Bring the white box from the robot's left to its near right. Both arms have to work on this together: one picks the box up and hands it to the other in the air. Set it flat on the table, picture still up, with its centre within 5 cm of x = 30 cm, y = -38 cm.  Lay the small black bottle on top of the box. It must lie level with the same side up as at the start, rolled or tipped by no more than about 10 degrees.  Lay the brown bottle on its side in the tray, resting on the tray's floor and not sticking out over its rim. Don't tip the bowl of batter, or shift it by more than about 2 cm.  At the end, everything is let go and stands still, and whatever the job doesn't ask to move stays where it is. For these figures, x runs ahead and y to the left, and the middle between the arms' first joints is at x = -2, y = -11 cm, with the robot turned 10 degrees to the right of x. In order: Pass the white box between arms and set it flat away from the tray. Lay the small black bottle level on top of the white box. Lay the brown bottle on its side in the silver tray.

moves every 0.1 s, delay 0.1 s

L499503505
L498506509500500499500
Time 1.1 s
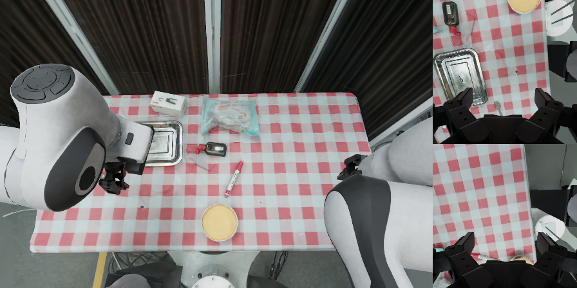C568 R569646274502600499484499401085e550563158 L447646293498600500484499401085e427563176

L496514523500501497500
L494523536499501495500
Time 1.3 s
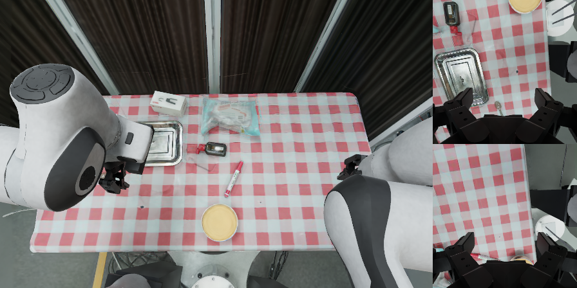C568 R569646274502600499484499401085e550563158 L447646293499600501484500401085e427563177

L490536553497503493500
L488546566495503492500
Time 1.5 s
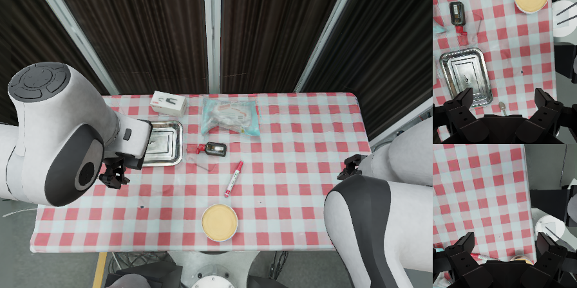C568 R569646274502600499484499401085e550563158 L446648298501600503484503401085e427561180

L488551576494504491500
L489554581494504490500
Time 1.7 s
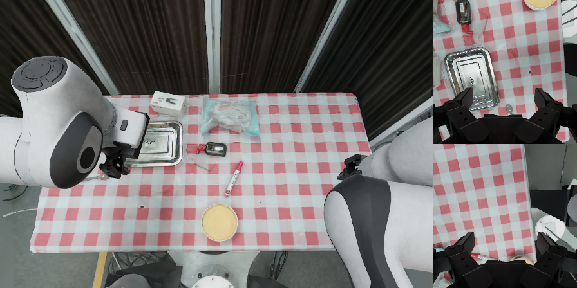C568 R569646274502600499484499401085e550563158 L444653306505600502482503402085e427558190

L490555584494504490500
L491555585495504490500
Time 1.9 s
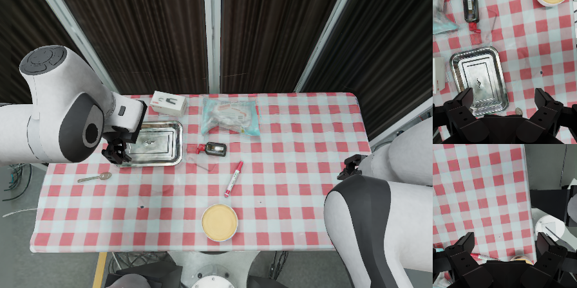C568 R569646274502600499484499401085e550563158 L442662319511599500481502402085e429555208

L491554585495504491500
L491553585496504491500
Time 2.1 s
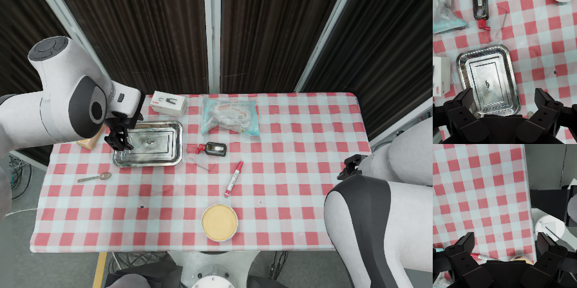C568 R569646274502600499484499401085e550563158 L440668327515599498480501402085e431555220

L491552585497504491500
L490552585497504491500
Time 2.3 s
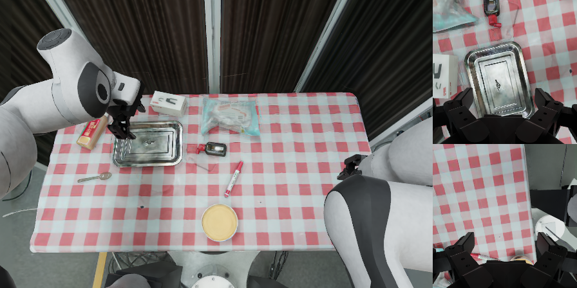C568 R569646274502600499484499401085e550563158 L439674338519598496479500402085e433558235

L489550581497504491500
L489548577496504491500
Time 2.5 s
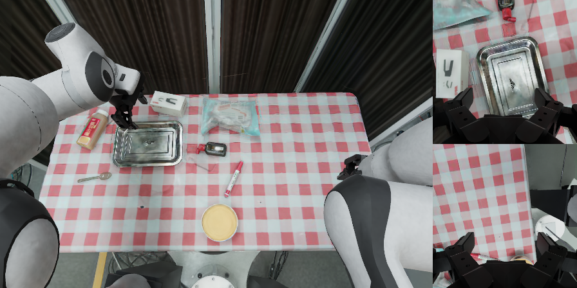C568 R569646274502600499484499401085e550563158 L437683352524597495478501402085e434564251

L492541566497504491500
L495535558497504491500
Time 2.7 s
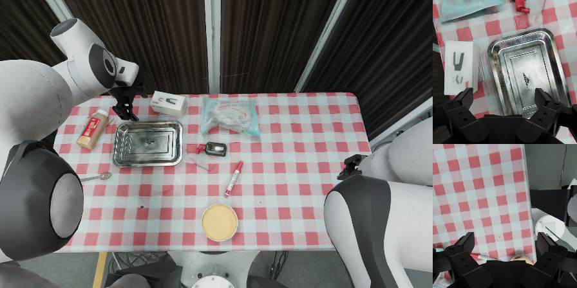C568 R569646274502600499484499401085e550563158 L435688360526596494477500403085e434569260

L499525543498504493500
L501517531499503494500
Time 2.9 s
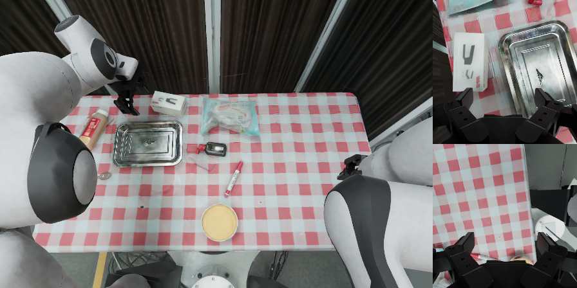C568 R569646274502600499484499401085e550563158 L433693367528596492476499403085e433576268

L504509519500502495500
L505504511500502495500
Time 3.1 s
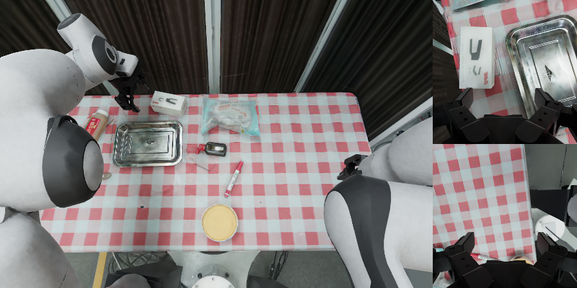C568 R569646274502600499484499401085e550563158 L432696372529595492475499403085e432580272

L506501505500502496500
L505501503499502496500
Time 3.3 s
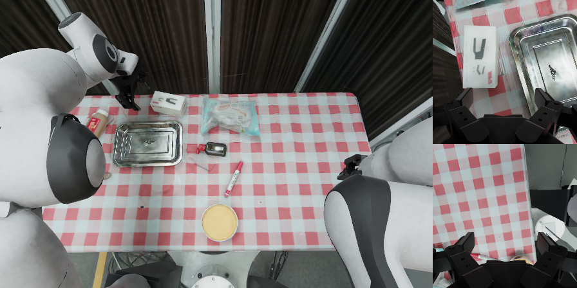C568 R569646274502600499484499401085e550563158 L433696373530595492475499403085e432581273

L505502502499502496500
L504503502499502497500
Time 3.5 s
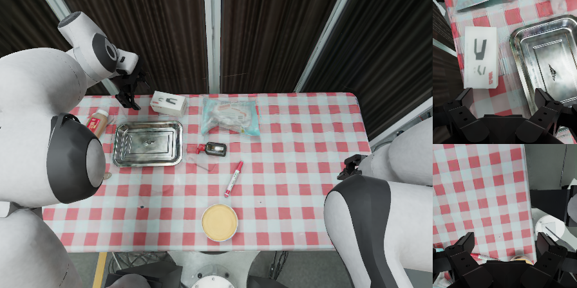C568 R569646274502600499484499401085e550563158 L433696373530595491475499403085e432581273

L503504502
L502504502
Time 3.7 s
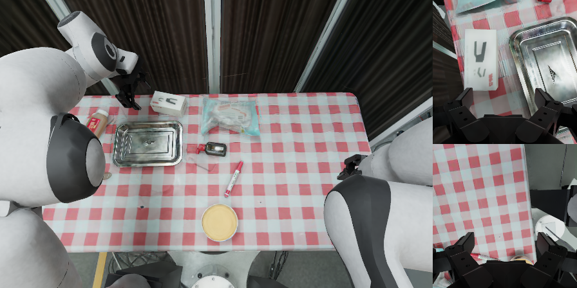C568 R569646274502600499484499401085e550563158 L433696373532594491474499403085e432582273

L501503502
hold
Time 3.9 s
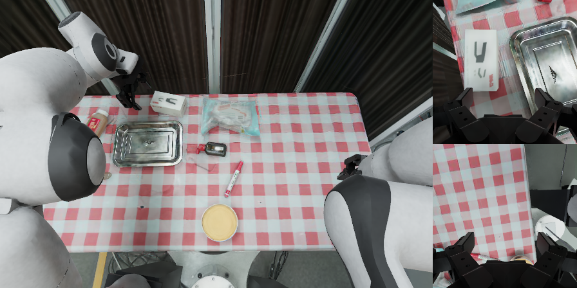C568 R569646274502600499484499401085e550563158 L434697373532594490473499404085e432582274

hold
hold
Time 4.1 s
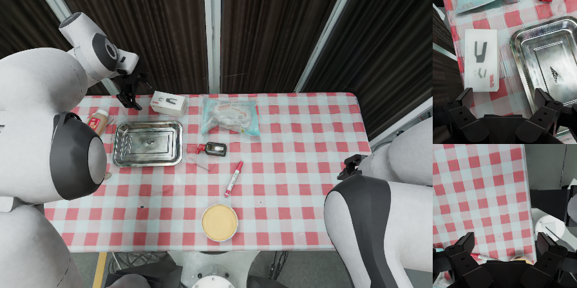C568 R569646274502600499484499401085e550563158 L434697374532594490473499404085e432583275

L500498499
L500499498
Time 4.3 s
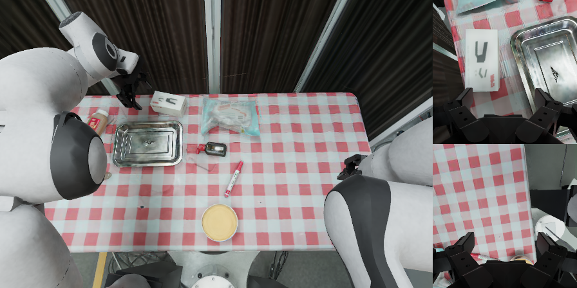C568 R569646274502600499484499401085e550563158 L434697374533594490473499404085e432583275

L500499498
L500499498
L500499498
L500499498
L500499498
L502499502
L503500506500499500500
L507503515
L510506524
L512513531
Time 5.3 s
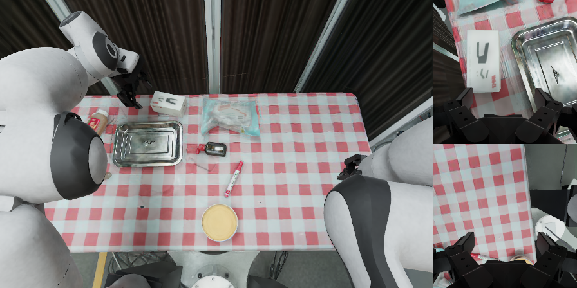C568 R569646274502600499484499401085e550563158 L435696375533594491473500404085e432583275

L514519534
L514527528499497500500
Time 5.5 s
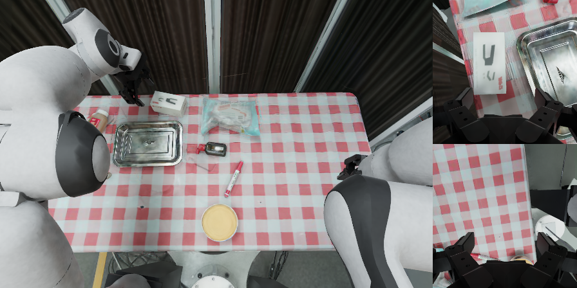C568 R569646274502600499484499401085e550563158 L436697378533594491472501404085e432586277

L513532521499497500500
L512536513499497501500
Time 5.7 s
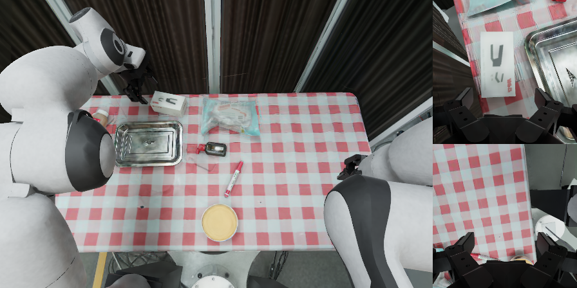C568 R569646274502600499484499401085e550563158 L438700381533594491472501404085e432589280

L511536509500496501500
L511535508500496502500
